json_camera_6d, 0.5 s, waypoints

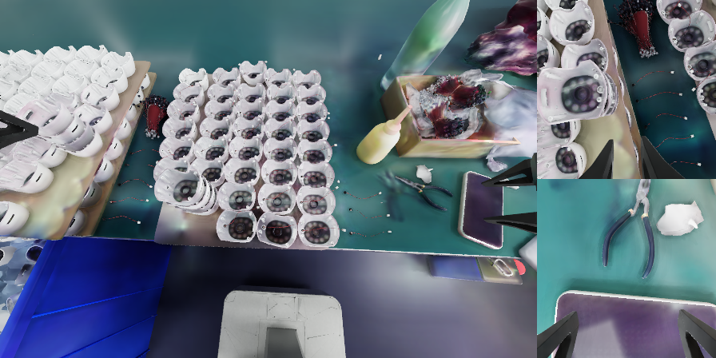R 445 44 375, -39 21 90, 36 -86 36, 76. L -374 -76 285, 4 -15 99, 94 33 1, 21. Camera 424, -2 -40 -92
{"right": {"position": [0.445, 0.044, 0.375], "rotation": [-0.846, -0.463, -0.262, 0.360, -0.861, 0.360], "gripper": 0.076}, "left": {"position": [-0.374, -0.076, 0.285], "rotation": [0.330, -0.931, -0.158, 0.943, 0.332, 0.014], "gripper": 0.021}}

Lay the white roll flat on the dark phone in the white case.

{"right": {"position": [0.504, 0.054, 0.354], "rotation": [-0.916, -0.225, -0.332, 0.093, -0.924, 0.370], "gripper": 0.077}, "left": {"position": [-0.374, -0.076, 0.285], "rotation": [0.330, -0.930, -0.160, 0.943, 0.332, 0.014], "gripper": 0.021}}
